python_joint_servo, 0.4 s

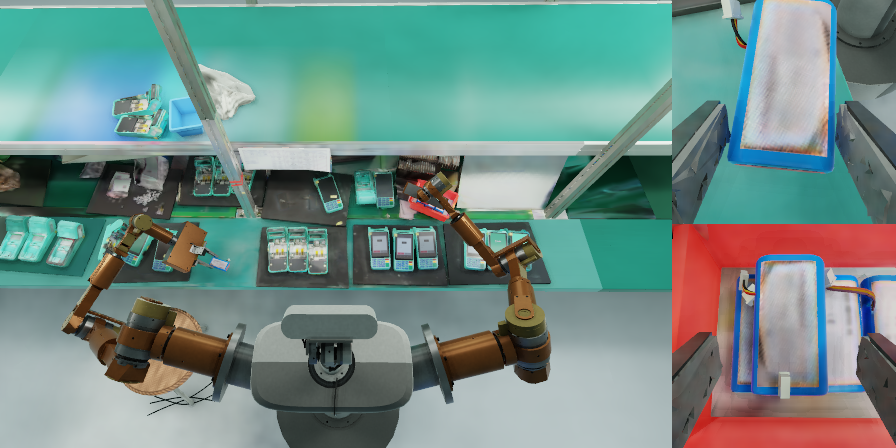R joints 144 -69 -119 -83 19 100 63, 634 -346 95, 51 -26 -82, -46 -89 0, 46. L joints 75 54 -80 -93 -90 89 78, 363 452 82, -17 -64 -75, -97 24 1, 36. Camera -137 -21 1327, 46 2 -89, 1 -100 -1
right.servo_j([2.518, -1.207, -2.080, -1.441, 0.340, 1.745, 1.103])
right.gripper.move(0.046)
left.servo_j([1.302, 0.948, -1.405, -1.623, -1.578, 1.554, 1.353])
left.gripper.move(0.036)

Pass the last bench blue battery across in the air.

right.servo_j([2.517, -1.213, -2.064, -1.443, 0.329, 1.754, 1.083])
left.servo_j([1.305, 0.940, -1.417, -1.639, -1.587, 1.554, 1.343])
left.gripper.move(0.027)
